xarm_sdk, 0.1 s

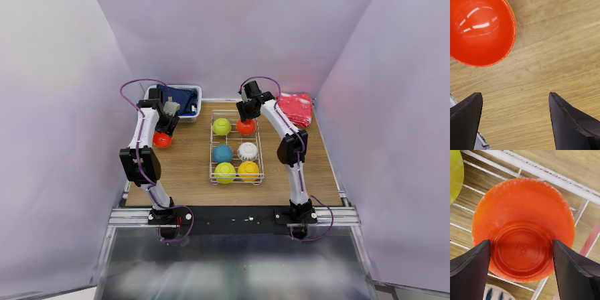R 499 -83 143, 47 21 -85, 40 -92 0, 52. L 380 334 174, 33 -3 -94, -37 -92 -10, 56. Camera -165 49 952, 49 -1 -87, -1 -100 1
right.set_servo_cartesian([498.5, -83.5, 143.3, -180.0, -31.2, 23.7])
right.set_gripper_position(518)
left.set_servo_cartesian([380.3, 334.4, 173.7, -173.8, -18.5, -24.0])
left.set_gripper_position(557)

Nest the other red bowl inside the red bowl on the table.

right.set_servo_cartesian([489.9, -80.2, 185.1, -179.6, -32.9, 23.5])
right.set_gripper_position(106)
left.set_servo_cartesian([365.1, 306.6, 195.7, -185.8, -24.6, -13.2])
left.set_gripper_position(560)
